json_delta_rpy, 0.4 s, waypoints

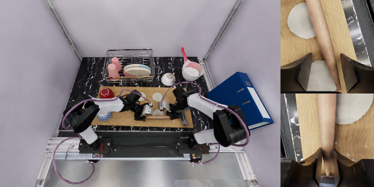R 172 -188 38, -13 46 -88, 99 0 -15, 20. L 177 -17 41, -20 -75 -63, -96 28 -3, 56. Camera -121 11 854, 51 1 -86, 0 -100 -1

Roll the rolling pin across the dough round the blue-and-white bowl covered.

{"right": {"position": {"x": 11.3, "y": -0.1, "z": -1.5}, "rotation": {"roll": -0.2, "pitch": -2.5, "yaw": 0.0}, "grip": 0.41}, "left": {"position": {"x": 19.2, "y": 0.4, "z": -0.7}, "rotation": {"roll": 1.2, "pitch": -2.3, "yaw": 6.0}, "grip": 0.64}}
